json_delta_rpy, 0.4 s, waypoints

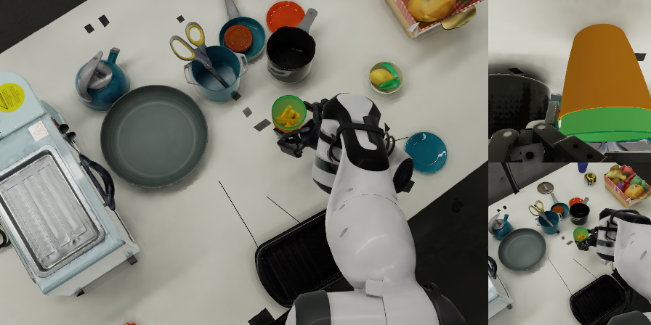R 570 -381 76, 75 11 -65, -13 99 1, 87. Camera 315 -61 1281, 19 -14 -97, -60 -80 0

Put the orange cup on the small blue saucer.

{"arm": {"position": {"x": 12.8, "y": -8.1, "z": -10.2}, "rotation": {"roll": -0.5, "pitch": -0.2, "yaw": -1.7}}}
